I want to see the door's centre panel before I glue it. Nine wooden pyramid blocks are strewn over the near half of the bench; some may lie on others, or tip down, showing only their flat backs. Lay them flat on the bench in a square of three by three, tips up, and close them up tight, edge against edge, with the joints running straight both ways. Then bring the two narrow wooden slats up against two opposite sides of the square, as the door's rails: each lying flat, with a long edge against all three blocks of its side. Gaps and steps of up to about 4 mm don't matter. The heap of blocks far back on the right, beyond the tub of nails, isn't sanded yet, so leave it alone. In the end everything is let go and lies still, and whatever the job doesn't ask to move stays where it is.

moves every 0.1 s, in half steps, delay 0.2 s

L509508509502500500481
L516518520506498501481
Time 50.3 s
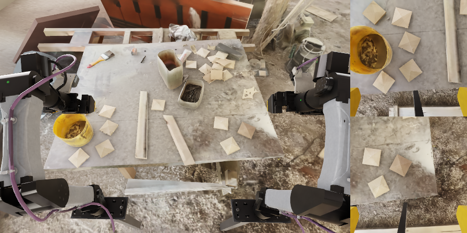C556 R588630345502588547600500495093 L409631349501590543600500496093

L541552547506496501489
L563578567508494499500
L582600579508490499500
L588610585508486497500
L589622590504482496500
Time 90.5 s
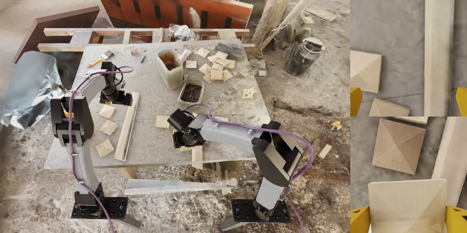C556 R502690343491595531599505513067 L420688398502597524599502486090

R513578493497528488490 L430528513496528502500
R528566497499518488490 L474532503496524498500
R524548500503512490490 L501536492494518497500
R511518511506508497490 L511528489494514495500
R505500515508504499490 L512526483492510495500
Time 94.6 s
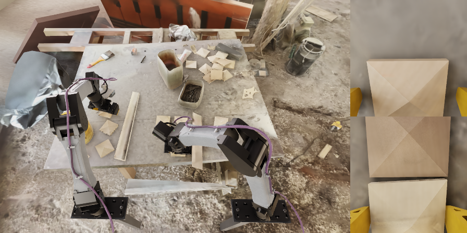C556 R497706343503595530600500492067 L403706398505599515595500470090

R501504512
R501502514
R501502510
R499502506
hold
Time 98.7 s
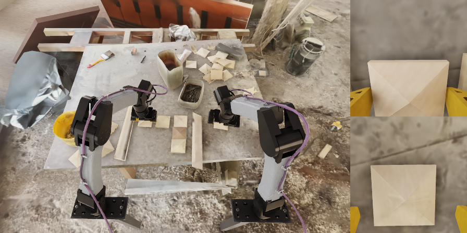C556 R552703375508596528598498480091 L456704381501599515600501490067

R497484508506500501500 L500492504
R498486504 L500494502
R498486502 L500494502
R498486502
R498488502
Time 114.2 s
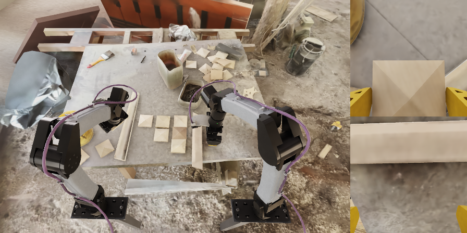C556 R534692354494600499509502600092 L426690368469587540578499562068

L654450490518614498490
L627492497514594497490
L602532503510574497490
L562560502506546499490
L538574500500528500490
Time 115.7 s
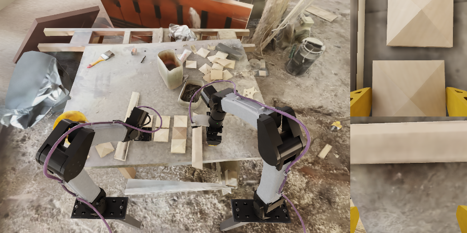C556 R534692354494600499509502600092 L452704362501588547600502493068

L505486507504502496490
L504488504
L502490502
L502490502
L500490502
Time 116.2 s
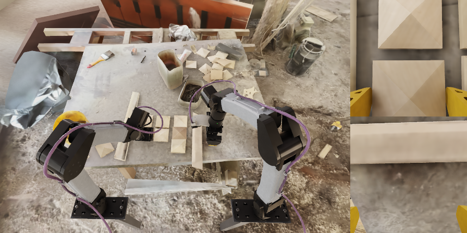C556 R534692354494600499509502600092 L453703362503588548600501491068

L500494502
hold
hold
hold
L500508502
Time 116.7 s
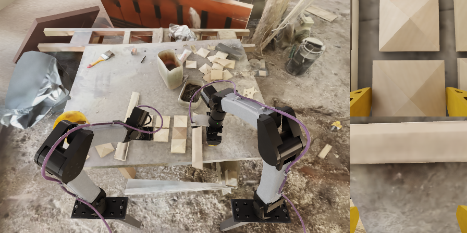C556 R534692354494600499509502600092 L454702363504587549600501491068

L501514506
L501518506
L501522506
L500526504
L500532502
L498530500
L498526498
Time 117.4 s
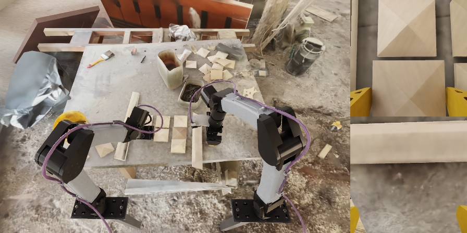C556 R534692354494600499509502600092 L454702364505586551600500491068

L496524498
L496522498
L496524498
L496524496
L496520496
L498510498
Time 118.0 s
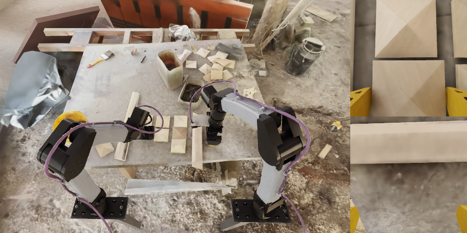C556 R534692354494600499509502600092 L454704364505587550600500491068

L498504500
hold
L500502500500500500514
L500504500500500500511
L500500500500500500508
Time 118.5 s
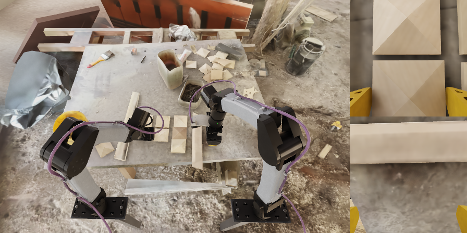C556 R534692354494600499509502600092 L454705364504587549600500491070

L498496498
L509432515511500495500
L517368532521500488500
L502346524521494488500
L485344512519488490500
L428418460500468498512
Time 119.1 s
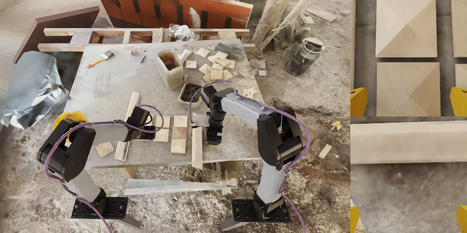C556 R534692354494600499509502600092 L456695367507583555600498491078

L372490418485450505512
L329518400483430504507
L312520394486418503500
L322502409494416501500
L335494421500418502500
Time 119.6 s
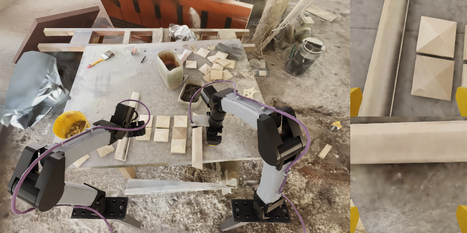C556 R534692354494600499509502600092 L436689356494585553599496517090

L371516442500436502500
L399536461500452504500
L440552474492470503500
L465554486491482505500
L480536496494490503500
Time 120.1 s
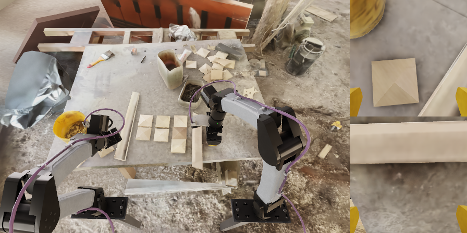C556 R534692354494600499509502600092 L412694345476586544586498552090

L484516498500492504500
L485498505504492504500
L490494503504492504500
L488496499504492504500
L488494499504492504500
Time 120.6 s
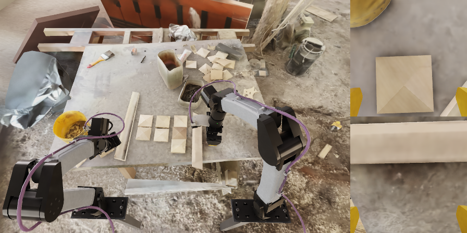C556 R534692354494600499509502600092 L411699344475588540585500553090

L488494499504492504500
L490494499502494502500
L492496499
L494496499
L496496500
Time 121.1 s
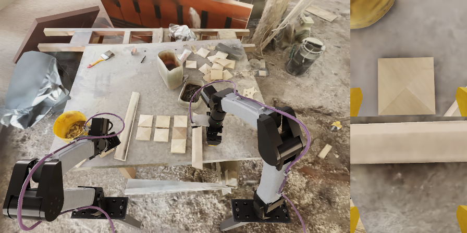C556 R534692354494600499509502600092 L410699344473587541584501554090

hold
hold
hold
hold
hold
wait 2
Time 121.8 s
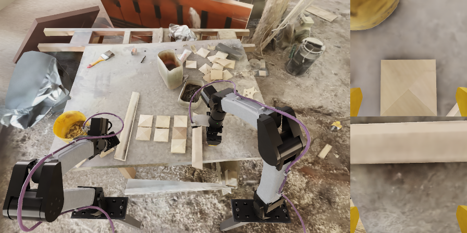C556 R534692354494600499509502600092 L410699344472587541583500556090

hold
L500512502502500500495
L497522508504500500495
L498532504502500500500
L496536502498502502500
L498534502
L498528504
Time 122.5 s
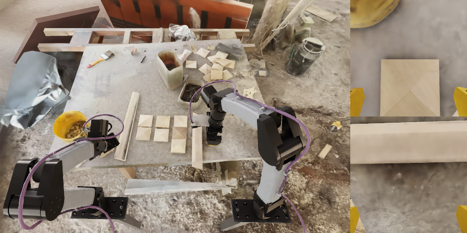C556 R534692354494600499509502600092 L409702344472587541583500556085

L499522506
L499520506
L499516506
L500514504
L502512502
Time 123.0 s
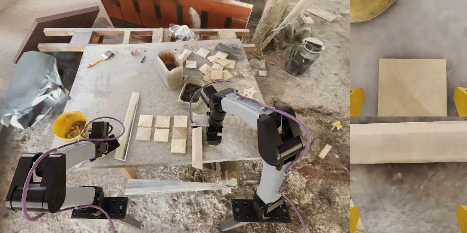C556 R534692354494600499509502600092 L409705344472587541582500557085

L502512502
L502514500
L502510500
L502506500
hold
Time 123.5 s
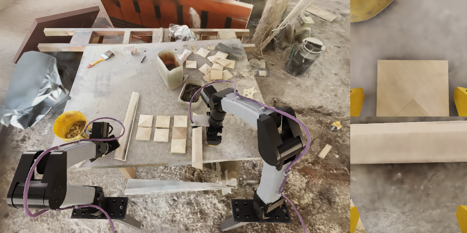C556 R534692354494600499509502600092 L409706344471587541583501556085

hold
L502502498
L502502496
L502502496
L502502496
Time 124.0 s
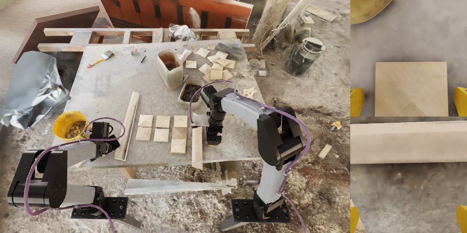C556 R534692354494600499509502600092 L409706345472586541583501555085

L500502496
L500502496
L500502496
L500502496498500498470
L500500496498500498470
L500500496498500500483
L500500496498500500488
L501464512508500499488
L503426530518500498488
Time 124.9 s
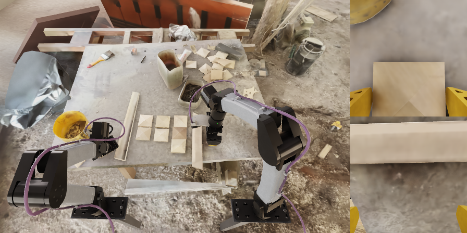C556 R534692354494600499509502600092 L409706345472586542583501555068

L505386533520500498490
L508354541524500498490
L539372528518510498490
L570408503508518497490
L622462486494532497490
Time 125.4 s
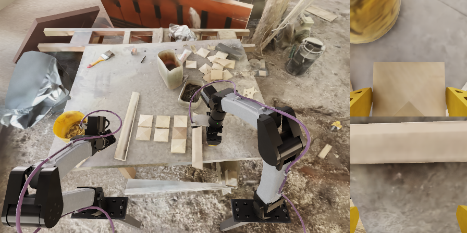C556 R534692354494600499509502600092 L409692348473583548584496554068

L651488483490538499490
L670494489494540499490
L673496496496538500490
L675484502502538498490
L680474509507538495490
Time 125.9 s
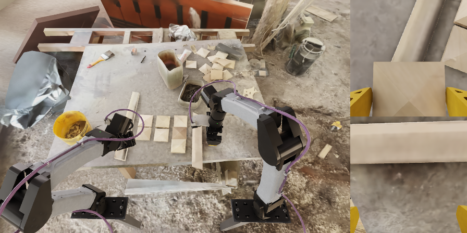C556 R534692354494600499509502600092 L438689344489588546597500524068

L668476513511532491490
L653484516513528489490
L597528510509516491490
L557562508509508493490
L527564509507500493490
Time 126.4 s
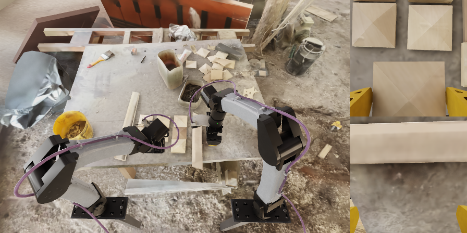C556 R534692354494600499509502600092 L469692341501590544600502493068

L514556505507498495490
L521524512509498491490
L524506517511498489490
L524496517511498489490
L521494514509498491490
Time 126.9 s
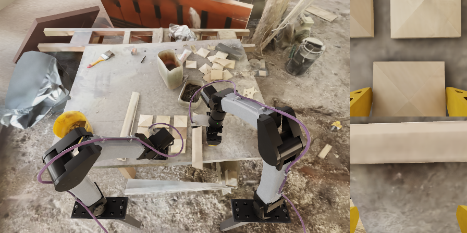C556 R534692354494600499509502600092 L471704339500591541599505490068

L517494512509498493490
L517494510507498493490
L515494510507498495490
L515494510507498495490
L513496509507498495490
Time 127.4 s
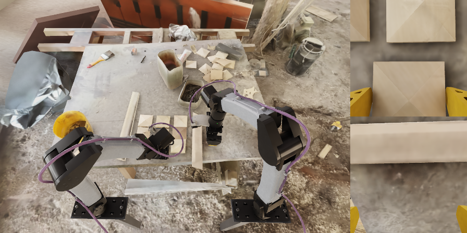C556 R534692354494600499509502600092 L472704340502590543599503490068

L509494509507496495490
L505496507504496496490
L502496504
hold
hold
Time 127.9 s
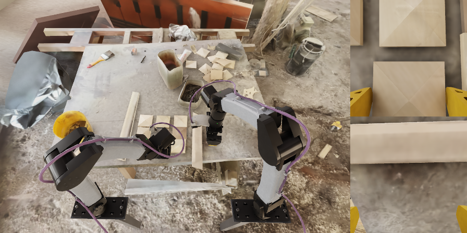C556 R534692354494600499509502600092 L474704341504589545600500491068

hold
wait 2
L506502503
L511506507
L513508511
L514502518
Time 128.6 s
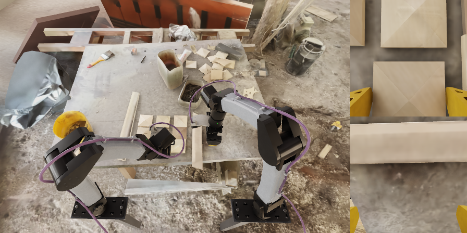C556 R534692354494600499509502600092 L473705341503589545600502491068

L512500517
L509504513
L507502509
L505502507
L503502506
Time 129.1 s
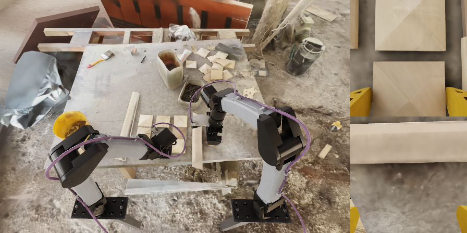C556 R534692354494600499509502600092 L475706342503589546600501491068

L503502506
L504502504
L504502504
L504502502
hold
L502502504
L501502508
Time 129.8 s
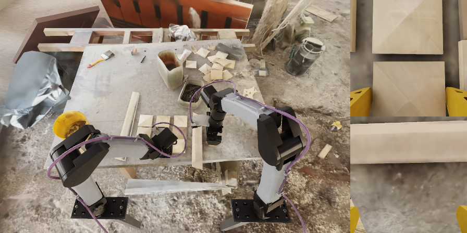C556 R534692354494600499509502600093 L475706343503589546600501492068

L501502512
L499502512
L499502512
L499502510
L499502510
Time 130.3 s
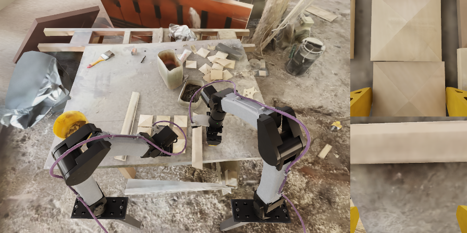C556 R534692354494600499509502600093 L476706345503589546600501492068

L499502510
L499500512
L499500512
L497500508
L498500504
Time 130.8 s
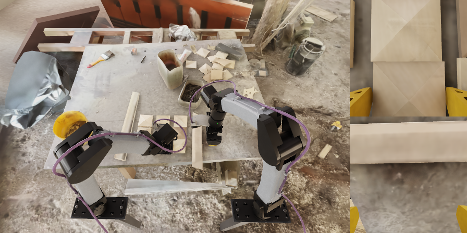C556 R534692354494600499509502600093 L476706347503589546600500492068

hold
hold
L498500500498502500514
L498502500498502500511
L498498500498500500508
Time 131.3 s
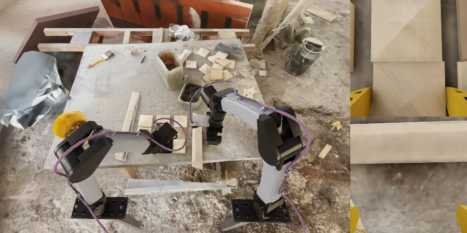C556 R534692354494600499509502600093 L476706348503589546600501491070

L500494498
L517432510507502491500
L532368523516500482500
L512348519518496482500
L485352507516492486500
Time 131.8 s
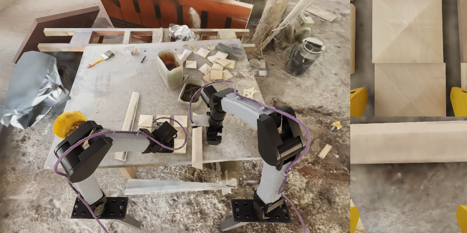C556 R534692354494600499509502600093 L477702349505589546600499491079

L410426473504478500512
L352492451497464514512
L311518442498448516507
L297518445503438514500
L299500457513434509500
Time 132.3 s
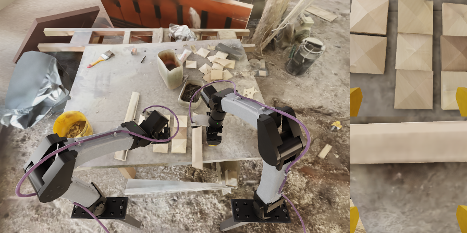C556 R534692354494600499509502600093 L464687347502586551600496503090

L303492463517434508500
L303494463519434508500
L305496462517436510500
L307494462519438512500
L310492466518444516500
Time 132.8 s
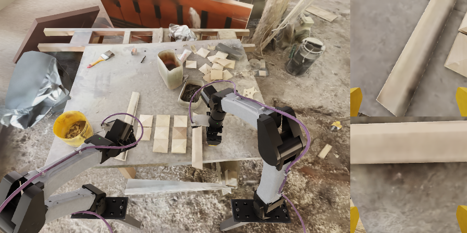C556 R534692354494600499509502600093 L425688341477582553589496546090

L324490472518452518500
L339488483520458516500
L384520494511476511500
L417552502501488506500
L463560508498502502500
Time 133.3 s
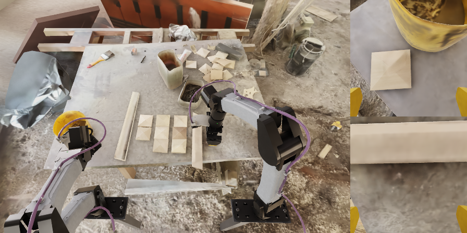C556 R534692354494600499509502600093 L390688332451576542563498577090

L487554511498508500500
L496518516508508503500
L496500520514506505500
L499498514512502503500
L499500506508502503500
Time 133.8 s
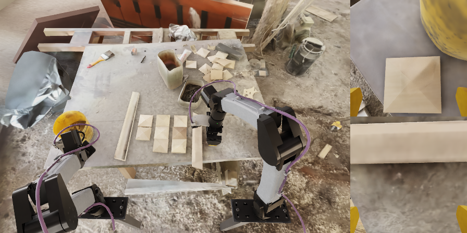C556 R534692354494600499509502600093 L383698331450579536562503579090

L500500504506500503500
L500500502506500503500
hold
L502500502506500501500
hold
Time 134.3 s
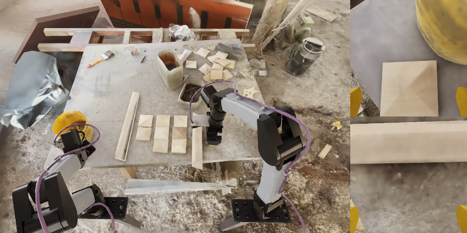C556 R534692354494600499509502600093 L382699332450578537562502578090

L500496502
L500494502
L500494502
L500496502
hold
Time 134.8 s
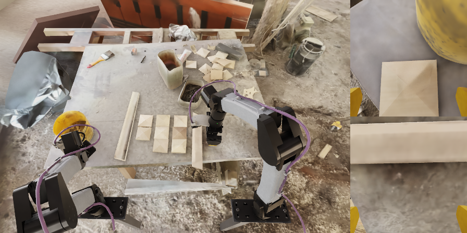C556 R534692354494600499509502600093 L383699332450578538562502578090

hold
hold
L495508508504502502500
L490518515510502505500
L493530509506504503500
L496536504500506500500
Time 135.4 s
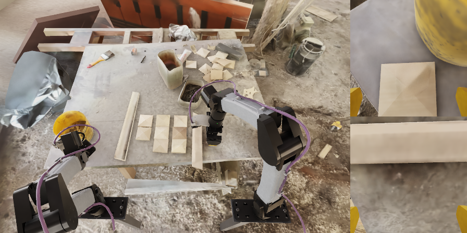C556 R534692354494600499509502600093 L382699333450576540562500578090

L497526506
L497518510
L497514510
L497512508
L497510506
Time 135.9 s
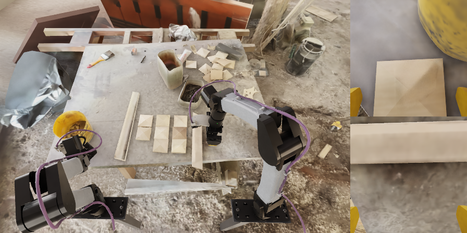C556 R534692354494600499509502600093 L382705333450576541563499578090

L500508504
L500508500
L502508498
L502510498
L502510496494502499500
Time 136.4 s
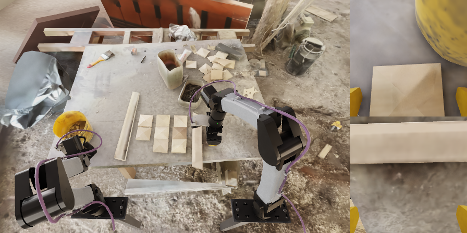C556 R534692354494600499509502600093 L381705333450575543563498577090

L502508496
L502508496
L503508494494500497465
L503506494496500498465
L504504496496500498481
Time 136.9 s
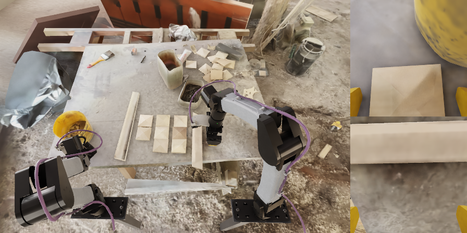C556 R534692354494600499509502600093 L380705333449575542564500577075

L506502499498500496488
L499462514508500501488
L491422529517500506488
L493384529519500506490
L493358527519500508490
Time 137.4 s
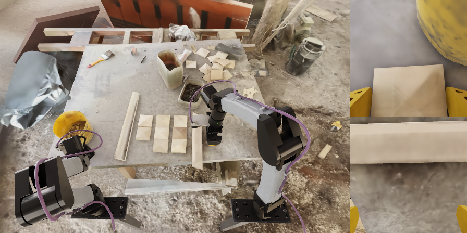C556 R534692354494600499509502600093 L381704333450576542564500577068

L530382517512510503490
L568418507502522500490
L624466505494542497490
L654488504492552497490
L670494510492558499490
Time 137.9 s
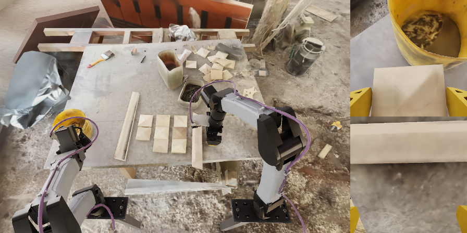C556 R534692354494600499509502600093 L387685339453570554572495569068

L670498512492556499490
L667494517494554501490
L668484529500552502490
L665476539506550501490
L662468545515548495490
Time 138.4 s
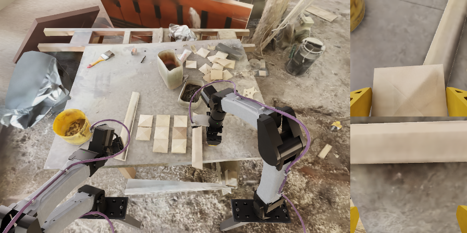C556 R534692354494600499509502600093 L429689340489579560598499519068

L628490545521536490490
L602518543521528488490
L554546526515514493490
L523564508508510499490
L510544505508504499490
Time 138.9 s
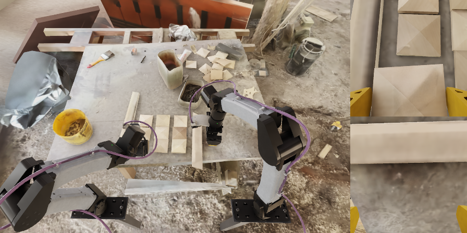C556 R534692354494600499509502600093 L451697343503581558600501493068

L511522511510504497490
L518494520515502493490
L512492515513502495490
L509490511510502497490
L509490509508502497490
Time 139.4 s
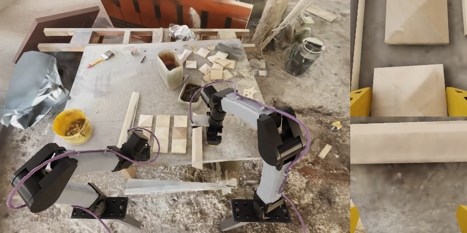C556 R534692354494600499509502600093 L451705342503582557600502492068

L509490509508502497490
L509490509508502497490
L507492507508502499490
L503492506506502499490
L501494506
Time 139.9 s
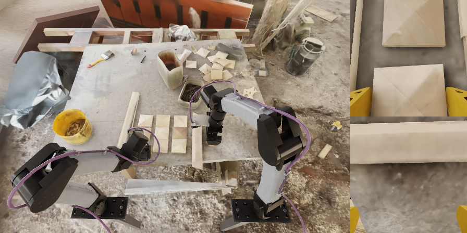C556 R534692354494600499509502600093 L452705342504581559600501491068

L497494506
L498496504
L496496502
L496496502
L496496502
